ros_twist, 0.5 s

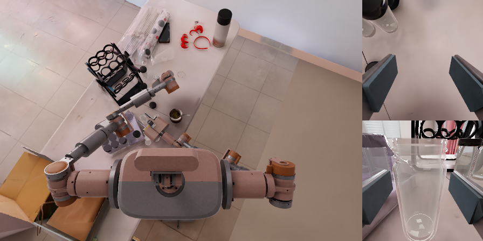R 426 215 55, 63 78 -5, 78 -63 0, 60. L 622 108 130, 31 22 -92, 69 -72 7, 56. Camera -43 -42 1355, 33 1 -94, 1 -100 -1

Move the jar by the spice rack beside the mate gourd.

right_twist: {linear: {x: -0.029, y: -0.042, z: 0.040}, angular: {x: 0.00, y: 0.00, z: 0.00}}
right_gripper: {position: 0.060}
left_twist: {linear: {x: 0.000, y: 0.000, z: 0.000}, angular: {x: 0.00, y: 0.00, z: 0.00}}
left_gripper: {position: 0.056}
